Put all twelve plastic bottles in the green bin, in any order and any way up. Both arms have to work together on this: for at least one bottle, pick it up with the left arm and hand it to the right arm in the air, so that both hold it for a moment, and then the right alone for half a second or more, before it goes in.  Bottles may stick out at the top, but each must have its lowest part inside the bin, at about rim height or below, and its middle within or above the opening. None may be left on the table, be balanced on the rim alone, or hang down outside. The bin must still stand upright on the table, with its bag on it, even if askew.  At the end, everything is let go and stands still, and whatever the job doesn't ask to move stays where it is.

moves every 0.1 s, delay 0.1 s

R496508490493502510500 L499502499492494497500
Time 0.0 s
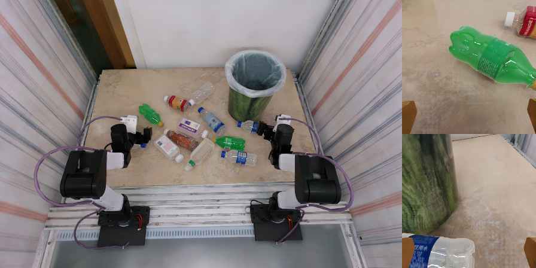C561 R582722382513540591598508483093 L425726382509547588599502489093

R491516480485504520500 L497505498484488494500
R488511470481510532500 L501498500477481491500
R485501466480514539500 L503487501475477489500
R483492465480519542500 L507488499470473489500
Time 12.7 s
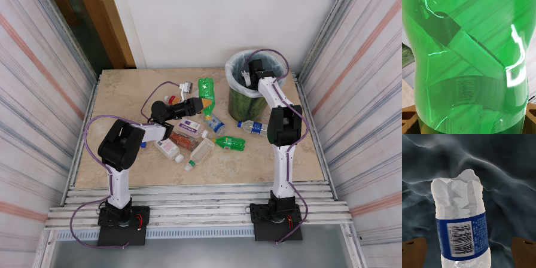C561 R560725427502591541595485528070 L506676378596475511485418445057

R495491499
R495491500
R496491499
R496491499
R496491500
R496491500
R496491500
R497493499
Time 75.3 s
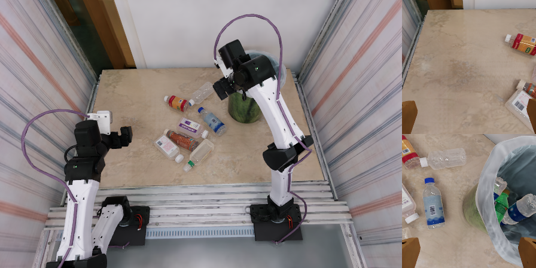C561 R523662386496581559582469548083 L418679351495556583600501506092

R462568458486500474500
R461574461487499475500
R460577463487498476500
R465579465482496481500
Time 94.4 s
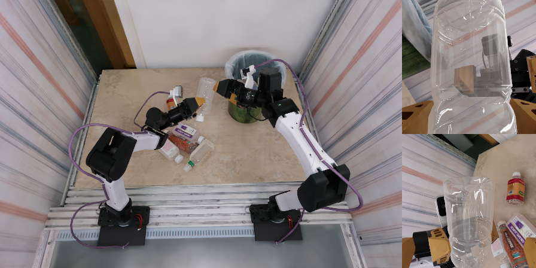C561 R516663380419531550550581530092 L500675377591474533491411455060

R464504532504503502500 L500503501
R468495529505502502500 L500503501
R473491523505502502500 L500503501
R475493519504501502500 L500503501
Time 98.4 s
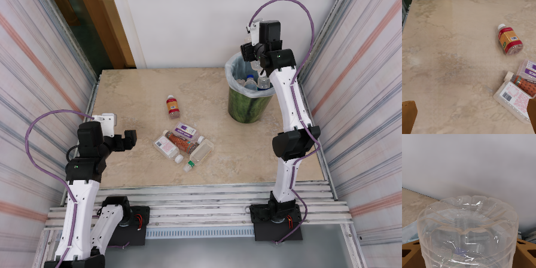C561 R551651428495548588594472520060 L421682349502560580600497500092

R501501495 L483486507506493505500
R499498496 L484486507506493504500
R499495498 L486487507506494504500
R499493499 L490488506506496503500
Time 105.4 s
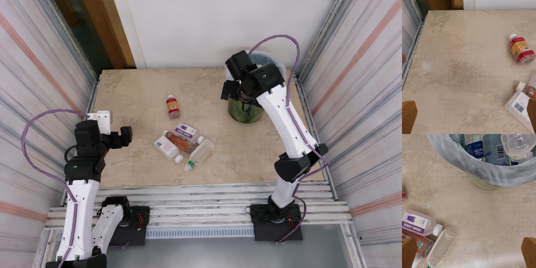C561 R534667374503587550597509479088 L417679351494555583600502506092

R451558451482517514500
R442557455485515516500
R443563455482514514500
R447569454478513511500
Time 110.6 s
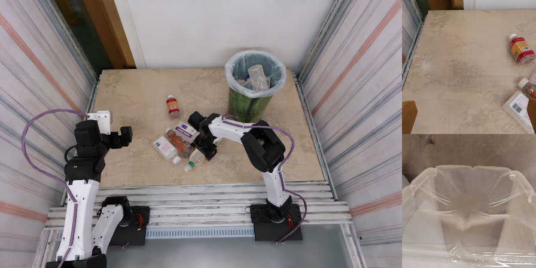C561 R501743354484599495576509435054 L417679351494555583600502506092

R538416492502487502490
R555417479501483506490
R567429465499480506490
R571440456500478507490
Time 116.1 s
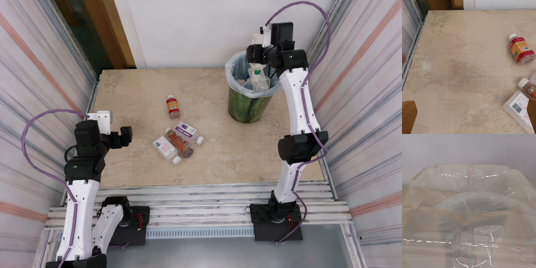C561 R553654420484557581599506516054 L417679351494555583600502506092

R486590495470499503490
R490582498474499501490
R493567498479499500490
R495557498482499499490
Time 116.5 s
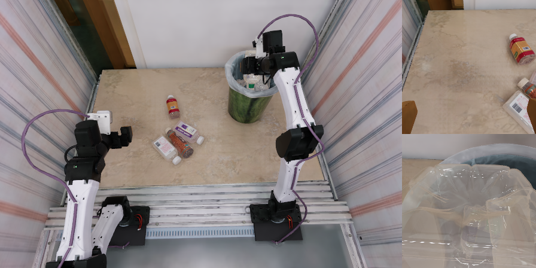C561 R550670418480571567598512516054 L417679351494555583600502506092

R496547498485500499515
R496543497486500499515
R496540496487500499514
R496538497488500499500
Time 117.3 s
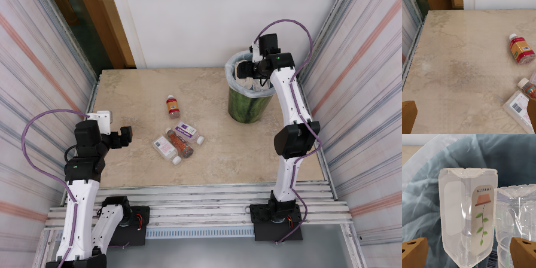C561 R549679419480577561598513516068 L417679351494555583600502506092

R508494510506502496500
R507489509507502497500
R507489508506501497500
R507487507506501497500
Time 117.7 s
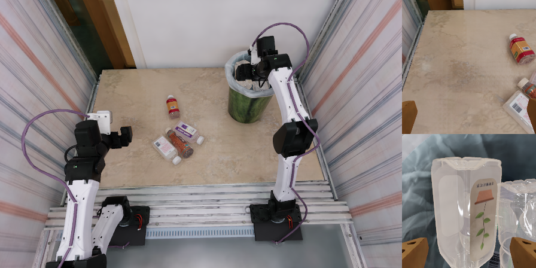C561 R549682419481578559598513515068 L417679351494555583600502506092

R507487507506501497500
R506487508506501497500
R506487507506501497500
R505488506506501498500
R503490505505501499500
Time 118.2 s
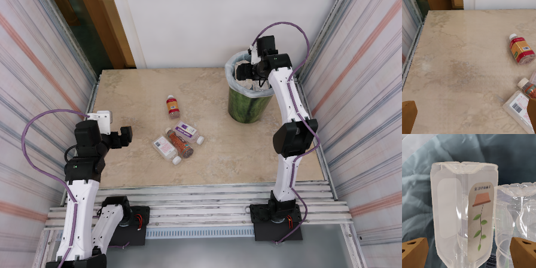C561 R550681420482578561598510515068 L417679351494555583600502506092

R501492502503501500500
R500494500
R500495499
R500496498
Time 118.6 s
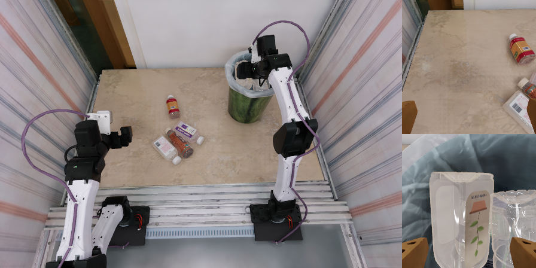C561 R550680421483576563598509515068 L417679351494555583600502506092

R500497498
R500498498
R500498498
R500498498
R500498498
R500498498
R500498498
R500498498
R500498498
hold
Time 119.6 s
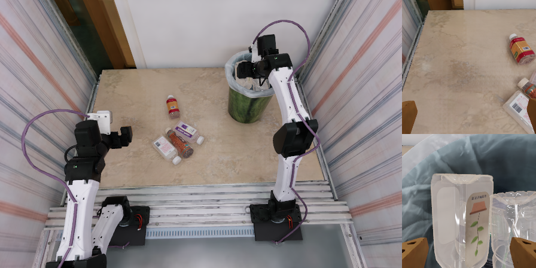C561 R550679421483575563598509515068 L417679351494555583600502506092

hold
R500502499
R499503500
R499503499
R504487487500500497500
R510472474502500493500
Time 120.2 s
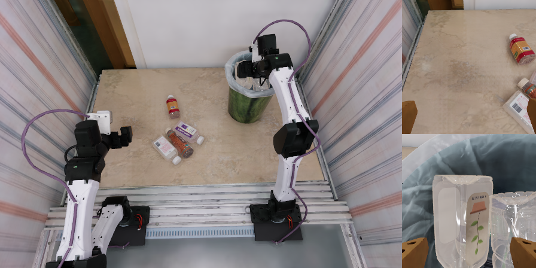C561 R550678421483575564598509515068 L417679351494555583600502506092

R512457458504499490500
R513449447505499488500
R498454439506498490514
R485465437505498492514
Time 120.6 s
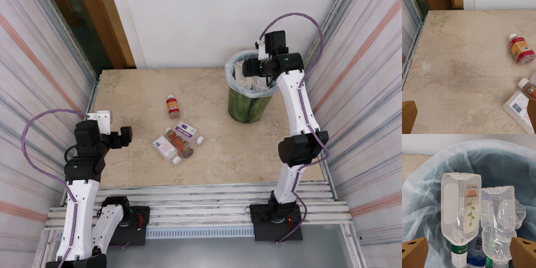C561 R553662409488570570599503514071 L417679351494555583600502506092

R465484442507496497507
R454493451510495502500
R448513455509493507500
R444521461510491511500
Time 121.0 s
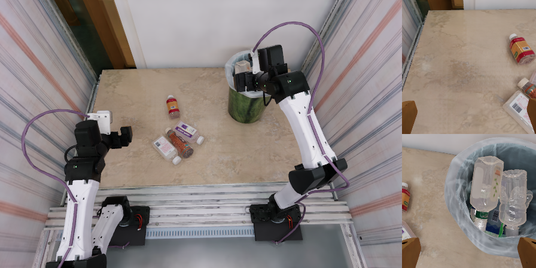C561 R541655386482565574597500524082 L417679351494555583600502506092

R443535465507489514500
R441542468505486517500
R442547472503485520500
R441550473501484521500
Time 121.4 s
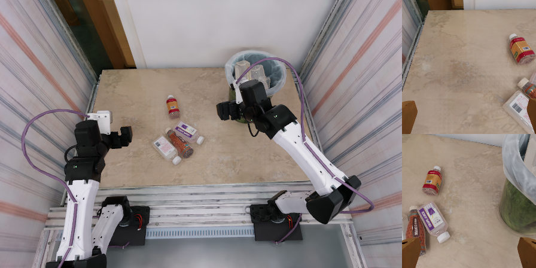C561 R525671369466562571592508537082 L417679351494555583600502506092

R442548473501484522500
R442545473502484523500
R443551473501485521500
R443556474499485520500
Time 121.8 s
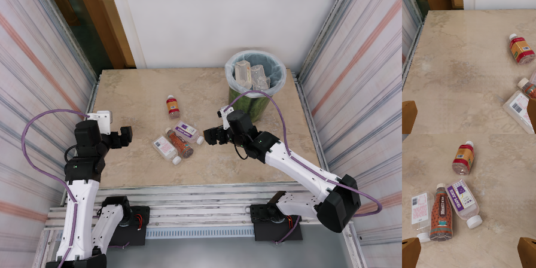C561 R511694358447559561584523550082 L417679351494555583600502506092

R447555477498487517500
R450555480497488513500
R465547490496493505500
R478540499496497498500
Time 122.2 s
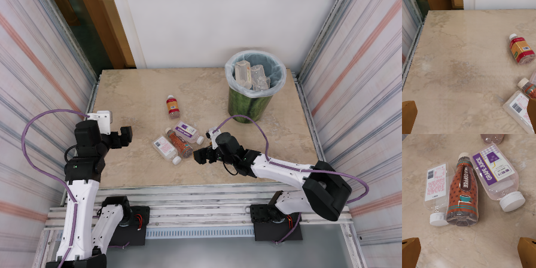C561 R499717348436558550575533558082 L417679351494555583600502506092

R487522505498499497500
R491512504
R491503503
R491500503
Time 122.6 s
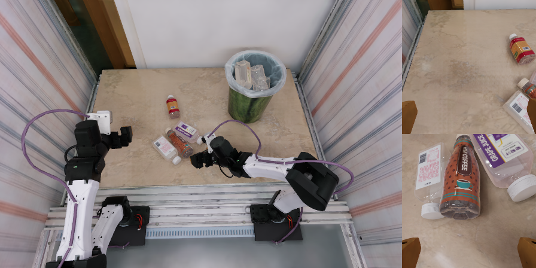C561 R497724348437561547575533557082 L417679351494555583600502506092

R491500503
R492500503
R495501502
R497501501
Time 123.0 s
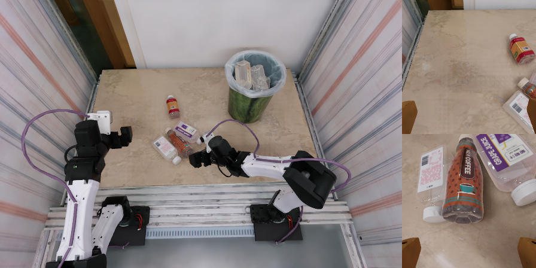C561 R495724349436561547574534558082 L417679351494555583600502506092

hold
hold
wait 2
R483496511503501504505
R466491523506502507505
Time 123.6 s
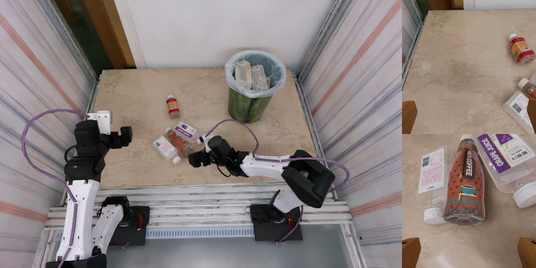C561 R494725349436560547574534558082 L417679351494555583600502506092

R455503530506502507500
R455515533505503505500
R467523528502504502500
R477524522501504500500
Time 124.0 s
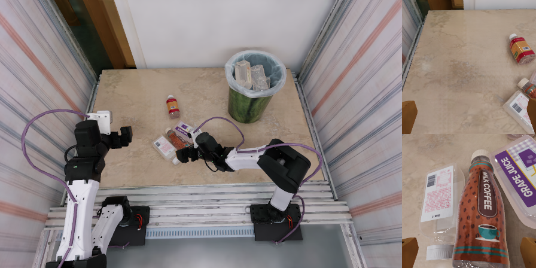C561 R481729357433556548572534560086 L417679351494555583600502506092

R485518517500503500500
R487517514500503500500
R493512510500503500460
R499508505500503499460
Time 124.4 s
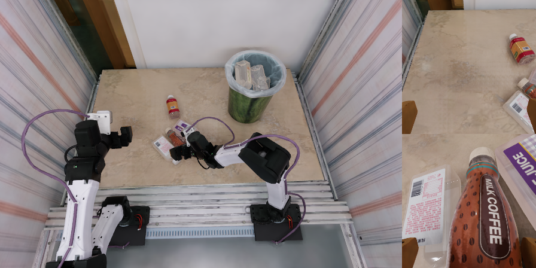C561 R474736362434557549573534559077 L417679351494555583600502506092

R503503503500502499460
R506508500499502497460
R506508500499502497460
R506508500499502497460
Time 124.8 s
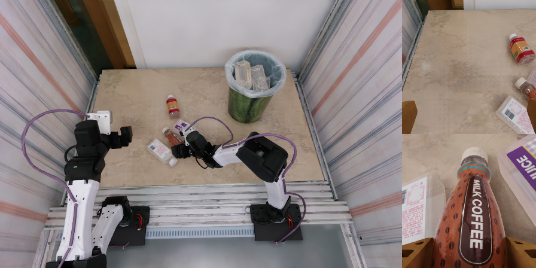C561 R473735363433555550573535559057 L417679351494555583600502506092

R516499495496501493490
R526489489493501488490
R536462492496500487490
R543437497501499487490
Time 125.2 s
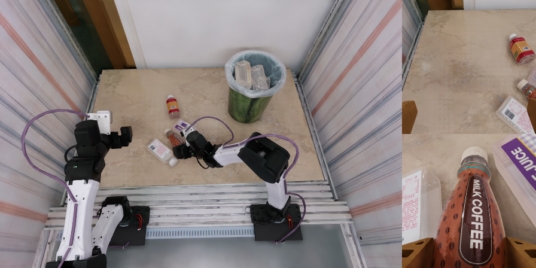C561 R476735361436560548575533558057 L417679351494555583600502506092

R547418506507500490490
R549410512511501492490
R554416514510503491490
R557423516508504490490
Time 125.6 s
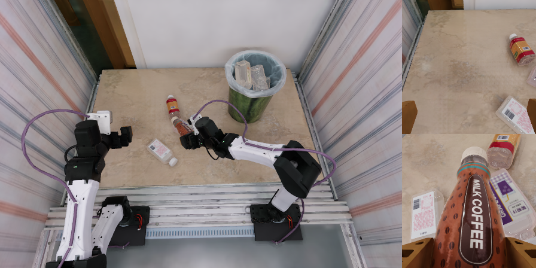C561 R487709364440560554577524559057 L417679351494555583600502506092

R560429519505506489490
R561430520504507489490
R561431518504507490490
R561431516505506491490
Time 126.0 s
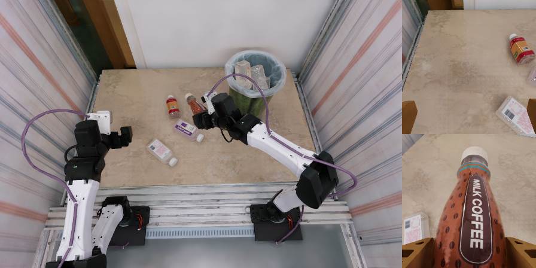C561 R502684374448558564583515554057 L417679351494555583600502506092

R560441519503506490490
R557450522501506490490
R558458526500507491490
R558469530498507491490
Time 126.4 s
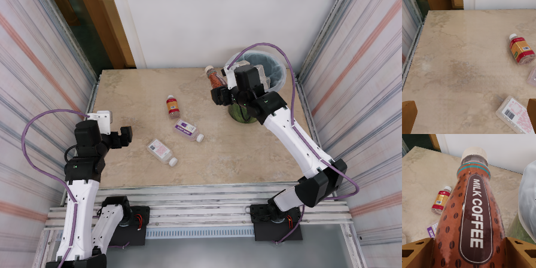C561 R520660385460554574590506544057 L417679351494555583600502506092

R565486535496509491490
R568494538497510492490
R569513537496512492490
R567527536496512491490
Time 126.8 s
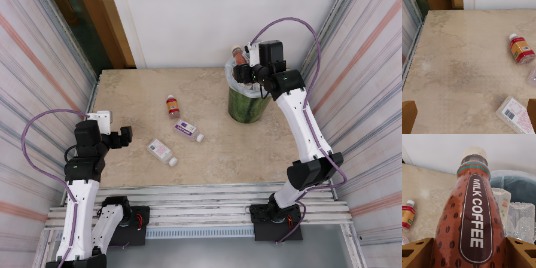C561 R542652401477555580596498528057 L417679351494555583600502506092

R544529524496508495490
R524524516498504499490
R508513508
R501504505
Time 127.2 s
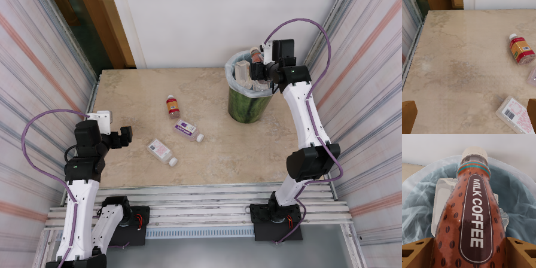C561 R557661408489561579598495518057 L417679351494555583600502506092

R500499503
R500499502
hold
hold
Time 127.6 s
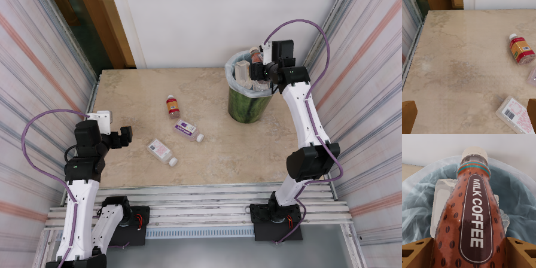C561 R557662409489560579598495518057 L417679351494555583600502506092

hold
R500498500
R500496499
R499496499
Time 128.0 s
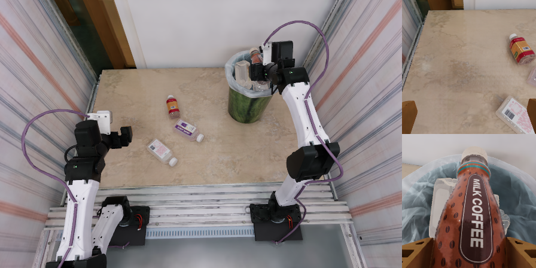C561 R557663410489560579598495518057 L417679351494555583600502506092

R499497498
R499497498
R500497498
R500497498
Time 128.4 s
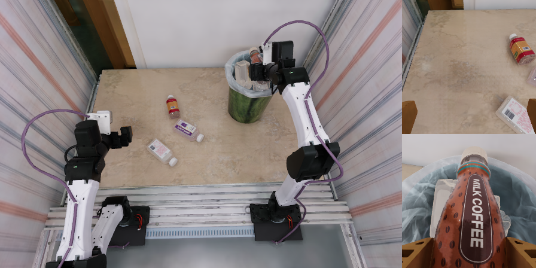C561 R557663410488560579598495519057 L417679351494555583600502506092

R500497498
R501497498
R509500500501512503490
R517504502503523505490
R520508503503528506490
R520508503503530507490
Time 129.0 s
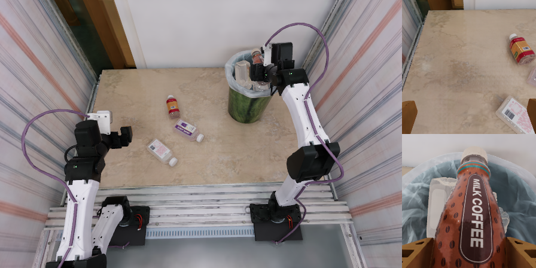C561 R559665410493560580599498510057 L417679351494555583600502506092

R512507503503524505490
R507508502502518504490
R505506501501512502517
R504502501501508501517
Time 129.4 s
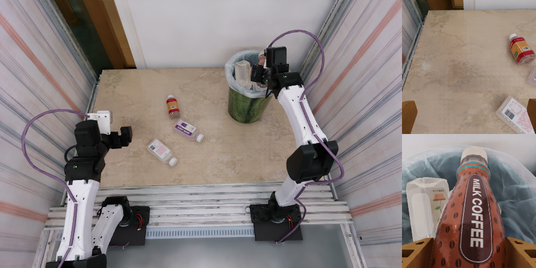C561 R562669410505560580600502492057 L417679351494555583600502506092

R503499501502506500515
R502500501501505500500
R502500500500505499500
R502500499500504499500
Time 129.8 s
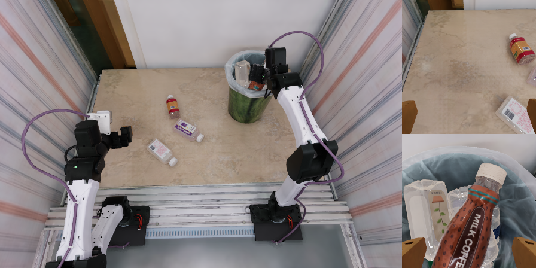C561 R563669410507559580599503489072 L417679351494555583600502506092

R503501498499502499500
R505501497497500499500
R504501497497499499500
R503501497497499499500
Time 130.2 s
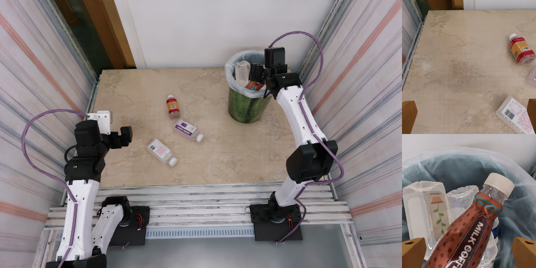C561 R563669410509559580599503487072 L417679351494555583600502506092

R502501497497499499500
R502501497497499499500
R502501497497499499500
R502501497497499499500
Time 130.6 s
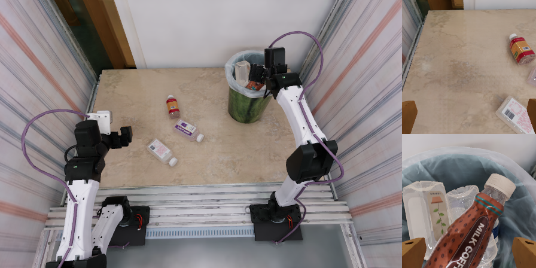C561 R563669410509559580599503487072 L417679351494555583600502506092

R501501498
hold
R501503500
R501503501
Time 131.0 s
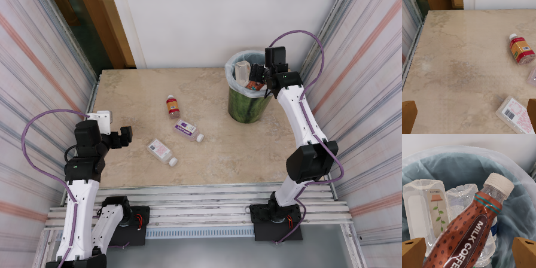C561 R563668409509560579599502487072 L417679351494555583600502506092

R500503502
R498502502
R498503502
R498503502
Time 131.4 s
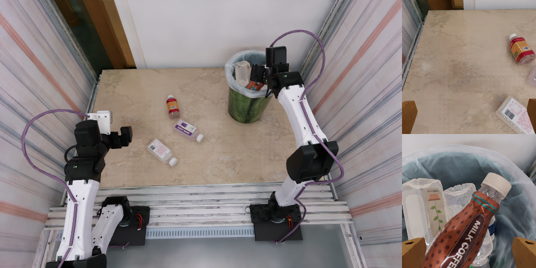C561 R564668409509561579599501487072 L417679351494555583600502506092

R498503502
R502493491494498490500
R505484480488497480500
R491469474487494473500
R477464470487494470500
R451479474490494475519
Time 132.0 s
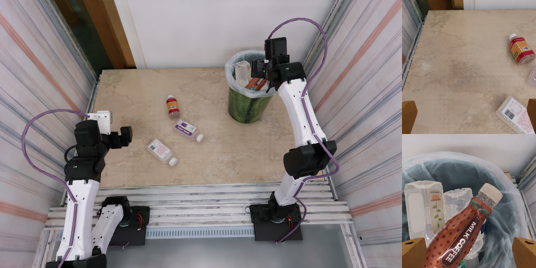C561 R561658407513562577599487493072 L417679351494555583600502506092

R437497478491497481519
R428520482492498487510
R424530487495499492500
R421541492498500498500
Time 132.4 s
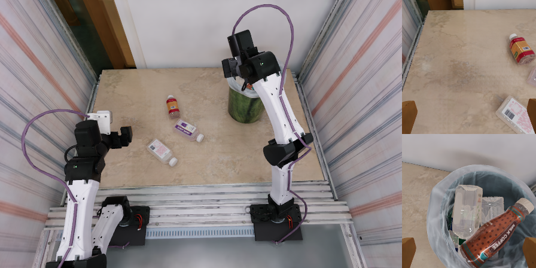C561 R534652403512562578596473507090 L417679351494555583600502506092

R418542500503500504500
R417547504505499511500
R417553507506498516500
R422559507504496521500
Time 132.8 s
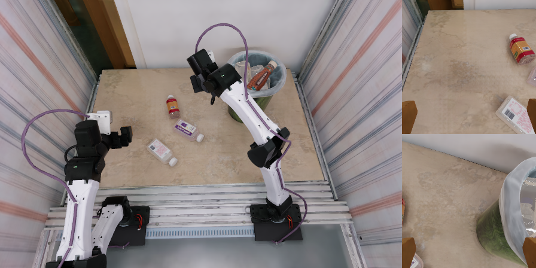C561 R506668400504565576595475516090 L417679351494555583600502506092

R423558505503494526500
R429562505502494528500
R433562505502495528500
R437563504502496527500
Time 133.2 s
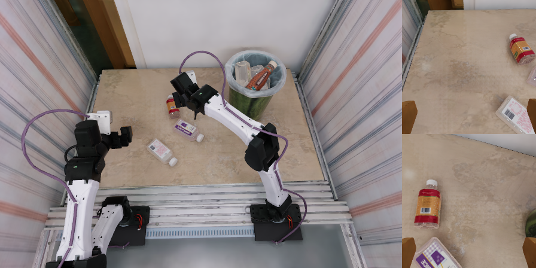C561 R487692399489567574597491523090 L417679351494555583600502506092

R439567503502496525500
R446571503500496520500
R453572504499497517500
R473552512500500509500
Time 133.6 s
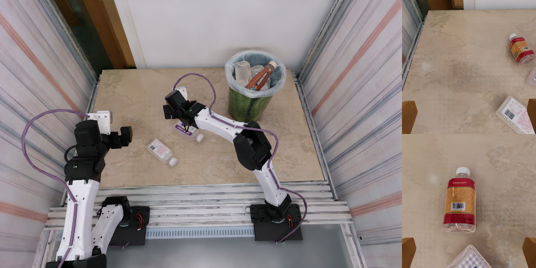C561 R472715400474565571596508527090 L417679351494555583600502506092

R491534517502504503500
R498513514503504501500
R497496511504504503500
R499490509504504503500
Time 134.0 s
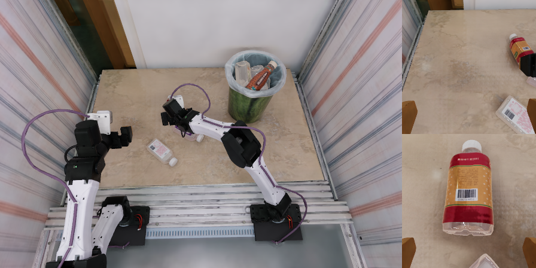C561 R468729402473567569596509528090 L417679351494555583600502506092

R500493508504504502500
R501496507503504502500
R502498506503504501500
R502499505502503501500
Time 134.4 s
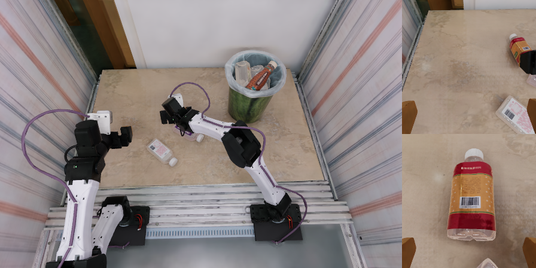C561 R467727402472566570596510528090 L417679351494555583600502506092

R502499505502503501500
R501501503
R501502502
R501502500
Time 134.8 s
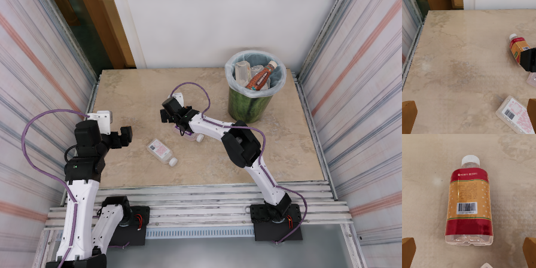C561 R468726404474564572596511525090 L417679351494555583600502506092

hold
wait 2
R496509511499498499500
R493517522499497499500
R492535531496497496500
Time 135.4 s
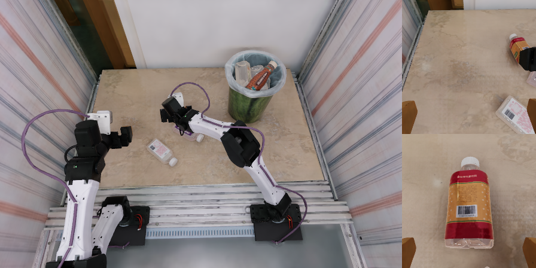C561 R467727406474563573596512524090 L417679351494555583600502506092

R495552531493496492500
R496550521492495491500
R498543509491495492500
R497530501493494494500
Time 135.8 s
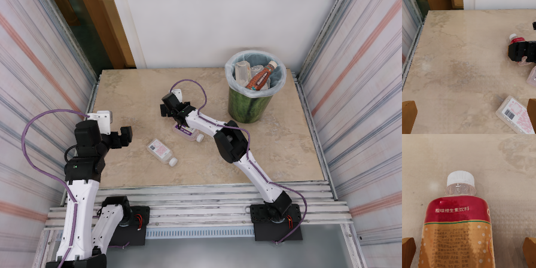C561 R465739419477563574597510522090 L417679351494555583600502506092

R494518501495495497500
R496514498495495497460
R499515495495495496460
R502515491494495496460
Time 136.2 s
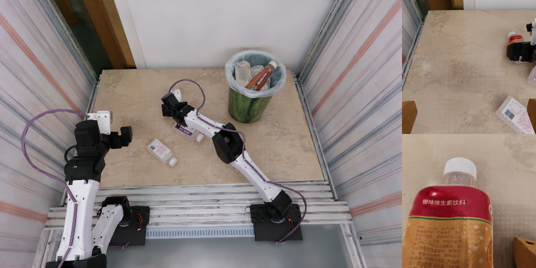C561 R464742422477563574597509523062 L417679351494555583600502506092

R501512491494495496460
R500513490494495496460
R500512490494495496460
R501512491495496497460
